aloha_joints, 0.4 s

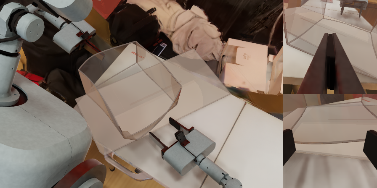R joints -56 94 -90 86 -107 71 -95, 399 -121 53, 25 92 -30, 95 -29 -10, 88. L joints -159 -81 93 -55 -84 93 93, 515 236 92, -4 -97 -26, -99 0 16, 0. Camera 10 -291 1024, 42 28 -87, 55 -83 0
[-2.775, -1.405, 1.617, -0.959, -1.468, 1.615, 1.631, 0.00, -0.972, 1.643, -1.563, 1.495, -1.873, 1.239, -1.657, 1.00]

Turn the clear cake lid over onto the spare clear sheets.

[-2.762, -1.417, 1.617, -0.967, -1.461, 1.597, 1.759, 0.00, -0.965, 1.659, -1.558, 1.442, -1.835, 1.232, -1.775, 1.00]
